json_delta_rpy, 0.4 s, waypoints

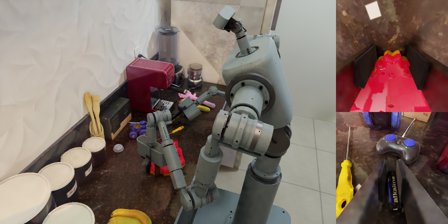R 418 -179 19, 64 54 -55, 65 -76 0, 16. L 360 220 14, 0 1 -100, 96 -29 0, 47. Camera -27 995 948, 31 -77 -56, -93 -37 0

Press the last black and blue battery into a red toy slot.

{"right": {"position": {"x": -0.3, "y": -0.8, "z": 5.6}, "rotation": {"roll": 0.0, "pitch": -0.1, "yaw": -0.1}, "grip": 0.00}, "left": {"position": {"x": 0.0, "y": -3.1, "z": 1.3}, "rotation": {"roll": -0.3, "pitch": 0.1, "yaw": 0.0}, "grip": 0.03}}
